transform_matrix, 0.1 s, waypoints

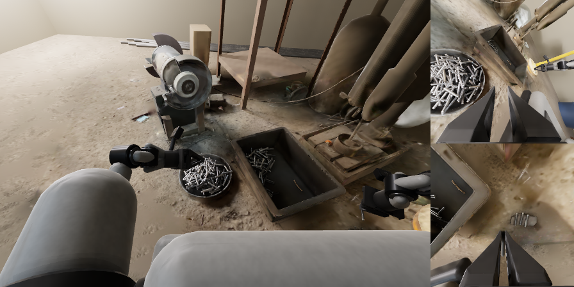R 324 -445 164, 23 -5 -97, -42 -90 -5, 7. L 466 117 247, 32 -83 -45, -48 -56 68, 23. Base. Camera 65 59 748, 69 0 -72, 0 -100 0
right matrix: 0.877 -0.423 0.228 0.324 -0.424 -0.904 -0.047 -0.445 0.226 -0.055 -0.973 0.164; gripper: 0.007
left matrix: 0.814 -0.482 0.323 0.466 0.000 -0.557 -0.831 0.117 0.580 0.677 -0.453 0.247; gripper: 0.023
base: 0.000 0.000 0.000

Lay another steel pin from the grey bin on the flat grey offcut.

right matrix: 0.852 -0.462 0.247 0.323 -0.460 -0.885 -0.070 -0.465 0.251 -0.054 -0.967 0.158; gripper: 0.000
left matrix: 0.812 -0.487 0.322 0.466 0.000 -0.551 -0.834 0.116 0.583 0.678 -0.448 0.248; gripper: 0.024
